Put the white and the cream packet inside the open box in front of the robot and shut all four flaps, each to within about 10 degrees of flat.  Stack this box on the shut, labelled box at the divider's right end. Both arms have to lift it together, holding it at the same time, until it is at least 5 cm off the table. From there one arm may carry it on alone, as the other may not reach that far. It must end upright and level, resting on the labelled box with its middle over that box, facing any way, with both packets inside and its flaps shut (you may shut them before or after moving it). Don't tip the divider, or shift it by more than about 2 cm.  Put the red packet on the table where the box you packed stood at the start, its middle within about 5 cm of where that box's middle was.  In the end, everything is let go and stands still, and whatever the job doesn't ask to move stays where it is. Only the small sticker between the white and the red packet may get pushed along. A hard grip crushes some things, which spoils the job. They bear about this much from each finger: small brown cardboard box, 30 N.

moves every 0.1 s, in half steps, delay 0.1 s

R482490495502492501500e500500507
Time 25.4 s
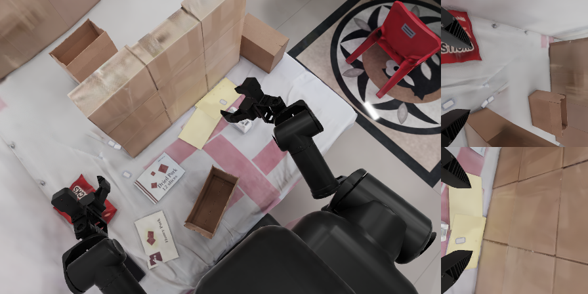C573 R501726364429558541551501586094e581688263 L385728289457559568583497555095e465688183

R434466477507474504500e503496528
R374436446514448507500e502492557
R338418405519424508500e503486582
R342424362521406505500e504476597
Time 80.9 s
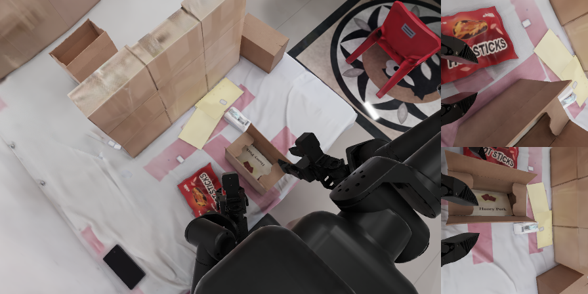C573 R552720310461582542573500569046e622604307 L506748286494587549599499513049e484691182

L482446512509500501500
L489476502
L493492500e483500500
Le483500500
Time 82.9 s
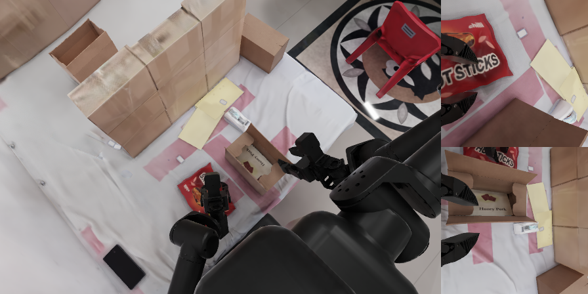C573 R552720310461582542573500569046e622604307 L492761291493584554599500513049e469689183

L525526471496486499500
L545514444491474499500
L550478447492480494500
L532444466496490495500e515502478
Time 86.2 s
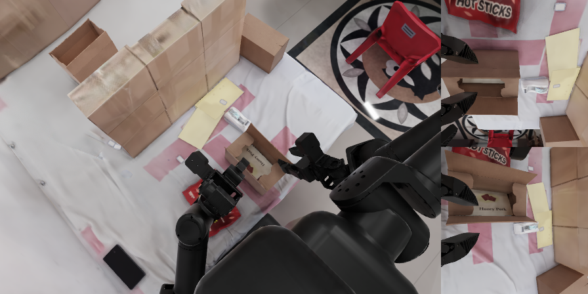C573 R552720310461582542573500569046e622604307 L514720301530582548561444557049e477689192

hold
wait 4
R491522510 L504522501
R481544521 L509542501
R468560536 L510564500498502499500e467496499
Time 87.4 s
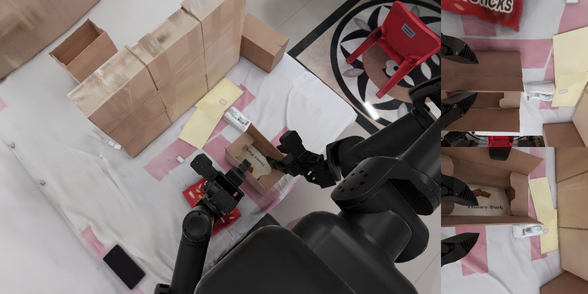C573 R545737318461582541573501569046e619621310 L518734303531582549560443556049e472689193

R474524509503502499494 L517532511e479492524
R483510500500500500488 L507520504498502503494
R493502503500500500488 L500510500499502502494
R499498504502500501488 L500500500500500500488
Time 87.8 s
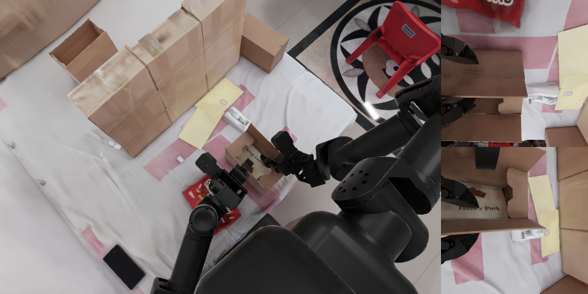C573 R541742319461582542573500568038e617628311 L520740305531582548560444557047e470688196

R499498504502500501488 L501500498500500500488
R499500502500500500488 L499502497500500500488
R500500500500500500488 L501502498500500500488
R499498502500500500488 L499502497500500500488
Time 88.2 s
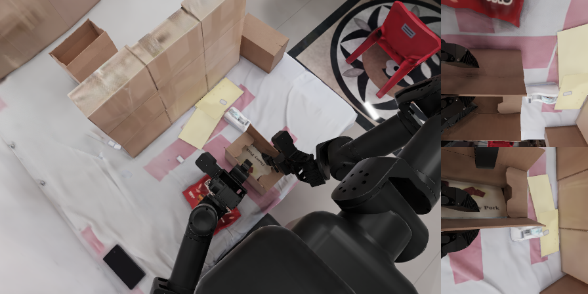C573 R541742319461582542573500568023e617628311 L520739305531582548560444556033e470687196

R499498502500500500488 L499500497500500500488
R499500502500500500490 L498500499500500500488
R499500502500500500492 L500500500500500500488
R500500500500500500494 L500500500500500500489
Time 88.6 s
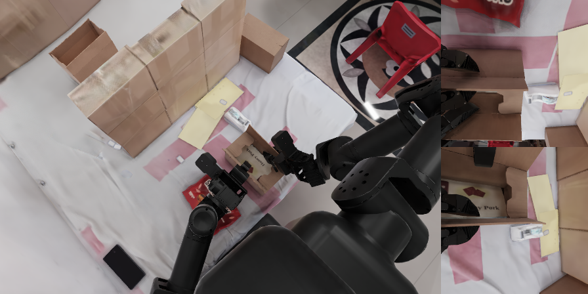C573 R541742319461582542573500568008e617628311 L520740305531582548560444556019e470688196

R500500500500500500495 L500500500500500500491
L502500501500500500492
L502498501500500500494
L503498502500500500495
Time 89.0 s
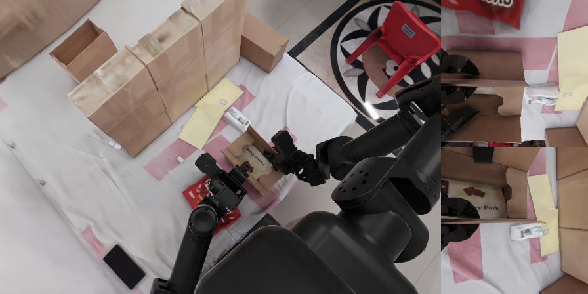C573 R541742320461582542573500568003e617628311 L520740305531582548560444557009e470688196

R498500499500500500504 L503498502500500500495
L502498501500500500495
L502498501500500500504
hold
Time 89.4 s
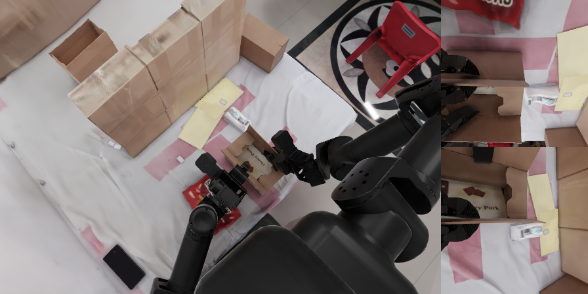C573 R541742320461582542574499568003e617628311 L520740305531582548561444557009e470688196

hold
hold
R498476499 L500476500
R498452499 L500452500
R496432502 L498430503
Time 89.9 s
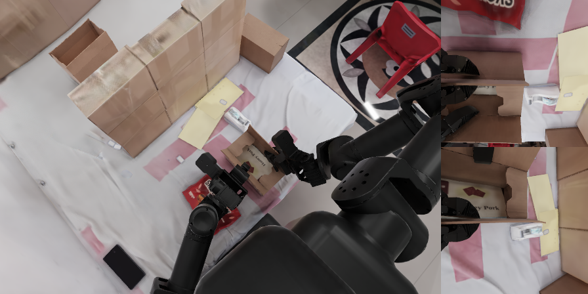C573 R541739319462582542573499568003e617625311 L520738304531583547561445557009e470687197

R496426502 L496424502e468490512
R496436502 L496434502e460488516
R496448502 L494446501
R497472501 L497472501
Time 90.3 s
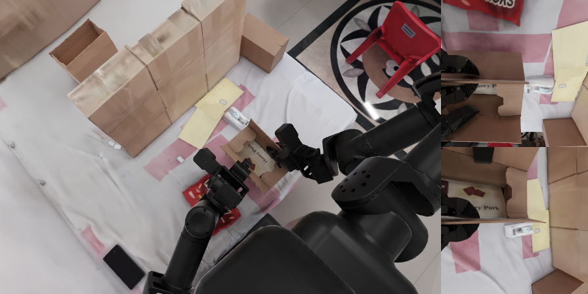C573 R541727319462582542573500568003e620615310 L520725304531583547560445557009e466686198

R499488502 L496488502
L497496501
L497498501
L497498501
L497498501
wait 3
L499486502500500500514
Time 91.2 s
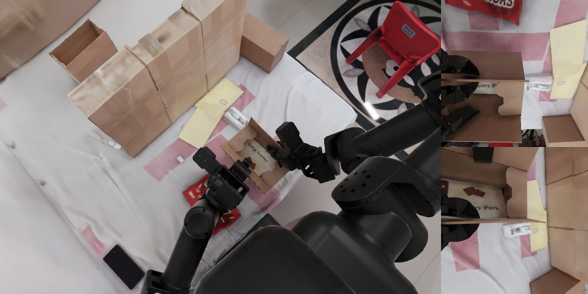C573 R541724319461582542573500568003e621612309 L520722304531582548561444557008e465686199

L502472501500500500512
L506460506500500500525
L507460507500500500518e471482529
L513460516500500500517e467478538
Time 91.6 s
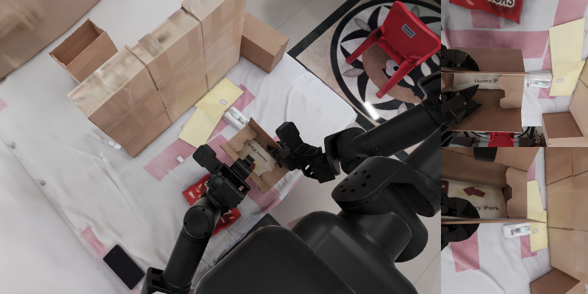C573 R541724319461582542573500568003e621612309 L521717305532582547560444557026e465685201

L518460520502502504509
L524488521501502503490
L526516522500500500488e494484534
L515538513497500501488e482484524
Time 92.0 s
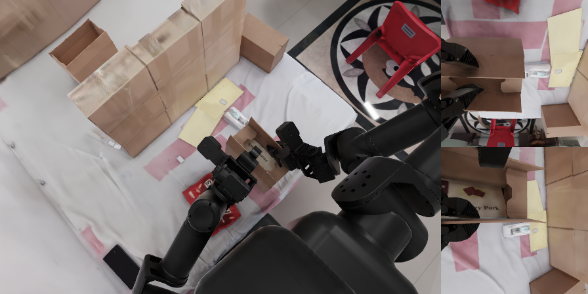C573 R541724319461582542574500568003e621612309 L525711309532581549560443556033e463682207

L504544505498502503488
L496546499498500503488
L495544497498500503488
L496530495498500503490e489494502
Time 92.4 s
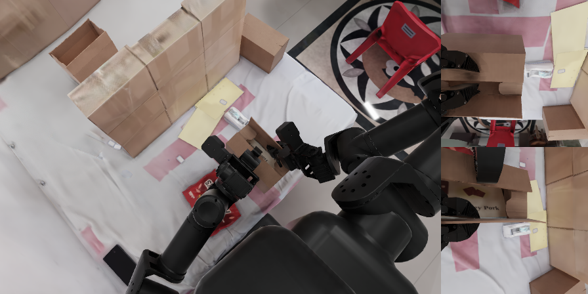C573 R541724319461582542573500568003e621612309 L527717311533581549560442556018e461680210

L496518495498500503493e488494504
L487488487498500503504
L482464476499500502507
L475438469500500500522
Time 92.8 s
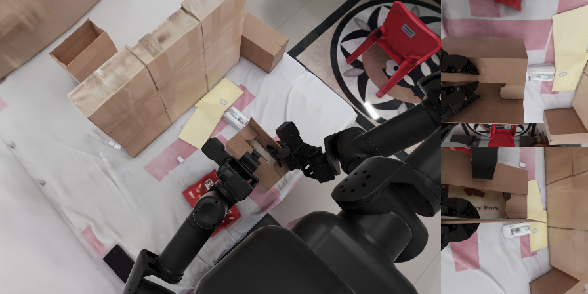C573 R541724319461582542573500568003e621612309 L526718309532582548560444556009e459680210

L471428464499498502518e454484493
L475440473502498501520e453478502
L483458479502502504512
L490486486499502502507
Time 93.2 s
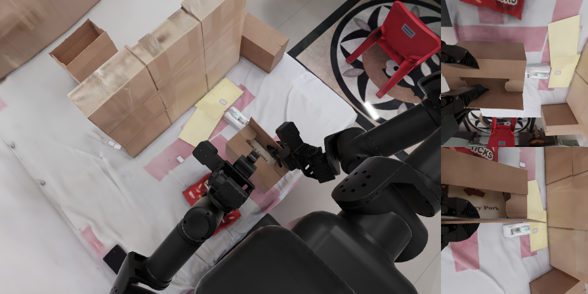C573 R541724319461582542573500568003e621612309 L522704303532582548560443556033e452677208

L495498497
L493506500
L496504499
L496504499
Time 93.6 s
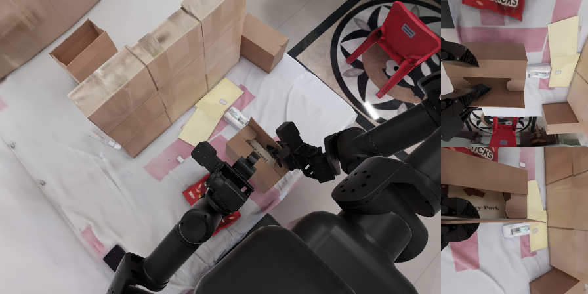C573 R541724319461582542573500568003e621612309 L521703302533581548560443556038e450677208

L496506499
L496504499
L497504501
hold
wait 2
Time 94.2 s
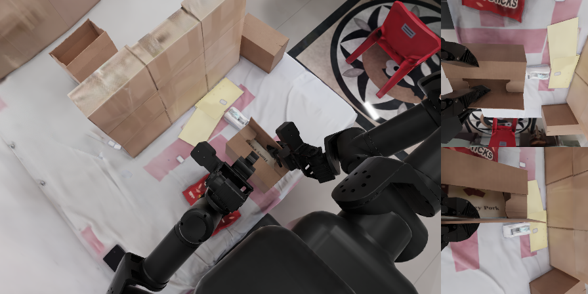C573 R541724319461582542573500568003e621612309 L521703302532582548560444556038e450677208

hold
R510492528500508500500
R520482557500516500500
R528464601503526499500
R535454623502532501500
R538448637504534501500
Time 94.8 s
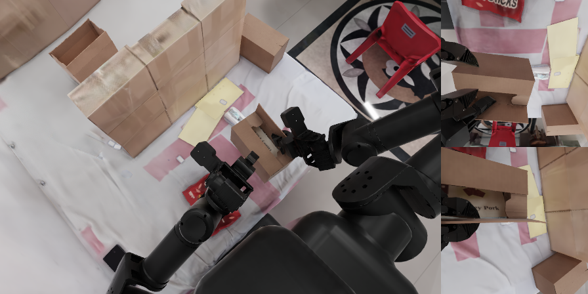C573 R546721332468583546582500557003e621607308 L521703302532582548560444556038e450677208

R539450635504534501500
R537450634504534501500
R541448636504536501500
R540448638504536501500
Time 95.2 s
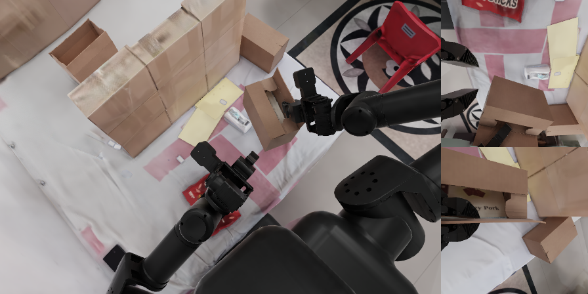C573 R555712357481583552594500534003e622600306 L521703302532582548560444556038e450677208

R541448639504534501500
R531454639503530502500
R527460639504526501500
R516470637504520501500
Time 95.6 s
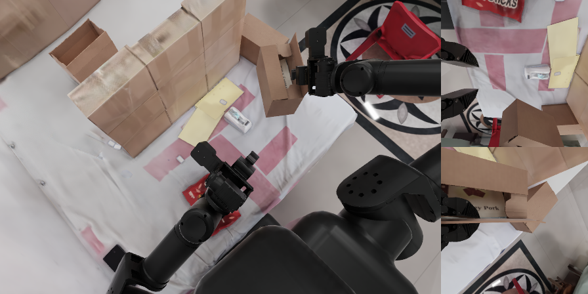C573 R563704384494583556599499512003e621603308 L521703302532582548560444556038e450677208

R511478630502516501500
R502488629502510501500
R497492633503506502500
R494496631502504504500
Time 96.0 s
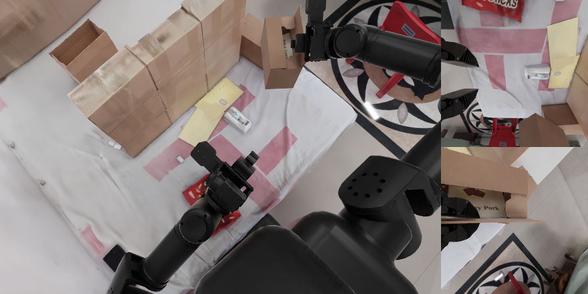C573 R564702409499582557600498505003e613616316 L521703302532582548560444556038e450677208

R496496628502504504500
R494498602501506503500
R492502576501506503500
R490510554
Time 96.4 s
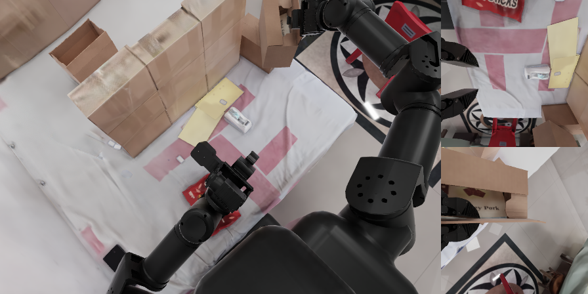C573 R563704431499582557600498504003e597629325 L521703302532582548560444556038e450677208

R493518536
R493522524
R491522520
R497514512
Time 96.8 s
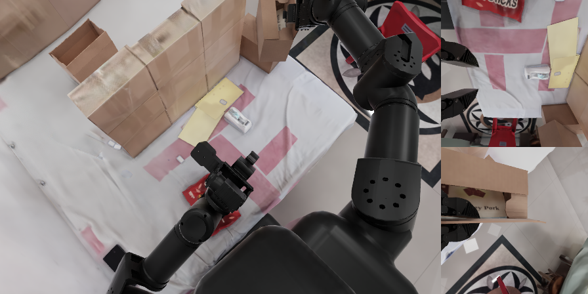C573 R561707438499582558600499503003e585631329 L521703302532582548560444556038e450677208

R498506503
R501504498
R499504497
R499504497
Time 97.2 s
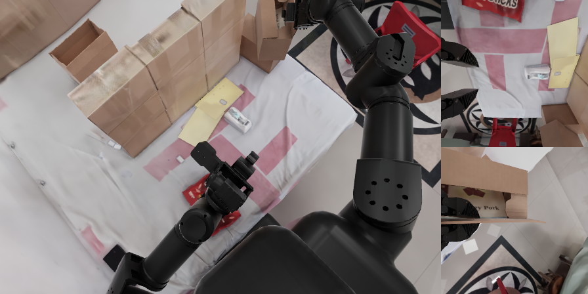C573 R561708440499581558600500502003e581631329 L521703302532582548560444556038e450677208

R499504497
R499504497
R499504497
R502494494500500500514
R503484492500500500506
R504474493499498502509
R502468497499498502505
R498458499502500501513
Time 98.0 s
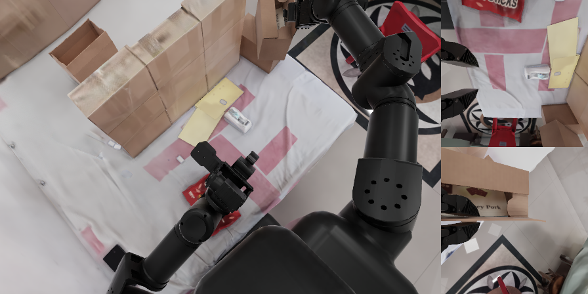C573 R562705438499582557600499503010e584630329 L521703302532582548560444556038e450677208

R492450502502502501511
R484446502502500501517
R478444504501500503513
R466466504501500503509
